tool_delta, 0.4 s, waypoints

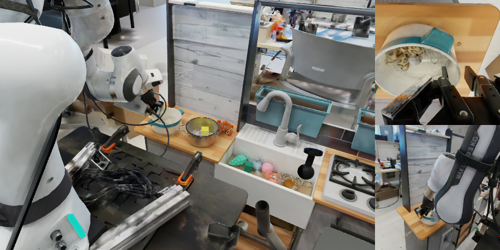R -142 619 949, 21 92 34, -88 2 48, 32. Camera 663, 0 58 81, 100 1 0

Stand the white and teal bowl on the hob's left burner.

R499504511498501501501
